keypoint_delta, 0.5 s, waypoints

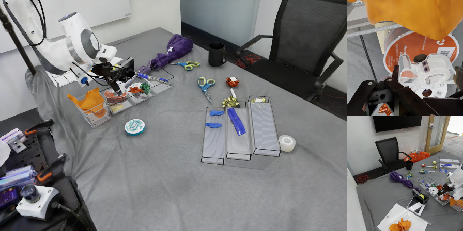R -283 568 804, 23 97 13, -48 0 88, 77. Camera 632, -4 68 74, 100 6 0

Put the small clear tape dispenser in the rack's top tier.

R498439496481499534520499465
